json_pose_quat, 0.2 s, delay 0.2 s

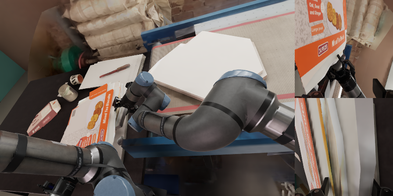R 425 581 177, -19 73 -66, 7 -66 -75, 65. L 123 616 278, 99 5 -13, 12 22 97, 69. Camera -7 5 899, 53 44 -73, 26 -90 -35
{"right": {"position": [0.425, 0.581, 0.177], "rotation": [0.406, -0.909, -0.069, 0.073], "gripper": 0.065}, "left": {"position": [0.123, 0.616, 0.278], "rotation": [0.503, 0.458, 0.596, 0.426], "gripper": 0.069}}

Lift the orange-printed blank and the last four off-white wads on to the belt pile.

{"right": {"rotation": [0.406, -0.908, -0.068, 0.072], "gripper": 0.026}, "left": {"position": [0.103, 0.652, 0.269], "rotation": [0.500, 0.473, 0.596, 0.414], "gripper": 0.070}}
